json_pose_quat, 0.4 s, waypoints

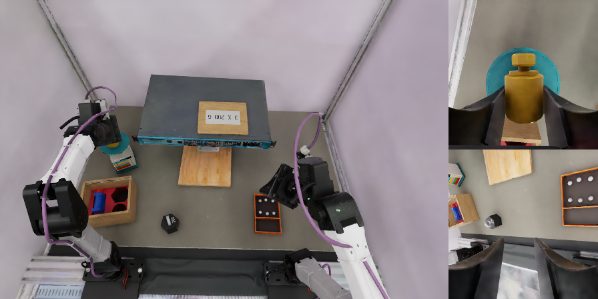R 185 -195 278, 61 36 -71, -14 -83 -54, 42. L 436 377 183, 66 16 -73, 28 -96 5, 46. Camera -140 -46 964, 57 -1 -82, 2 -100 3
{"right": {"position": [0.185, -0.195, 0.278], "rotation": [0.249, -0.911, 0.158, -0.290], "gripper": 0.042}, "left": {"position": [0.436, 0.377, 0.183], "rotation": [0.029, -0.920, -0.142, -0.364], "gripper": 0.046}}

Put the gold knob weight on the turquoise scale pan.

{"left": {"position": [0.437, 0.379, 0.160], "rotation": [0.028, -0.923, -0.143, -0.357], "gripper": 0.000}}
